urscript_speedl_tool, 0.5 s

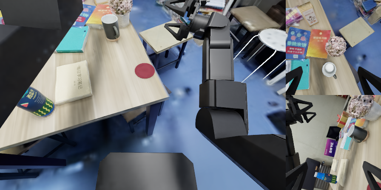R 92 256 474, -91 -1 42, 15 93 34, 99. L -144 108 647, 3 78 62, 100 1 -6, 99. Base. Camera 457, 0 87 49, 100 0 0

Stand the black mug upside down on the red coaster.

speedl(in_tool([-0.094, 0.010, -0.021, 0.33, -0.01, 0.23]), a=5) # right
rq_move(2) # right
speedl(in_tool([-0.202, -0.025, 0.158, 0.02, -0.12, -0.04]), a=5) # left
rq_move(2) # left
set_base([0.000, 0.000, 0.000])
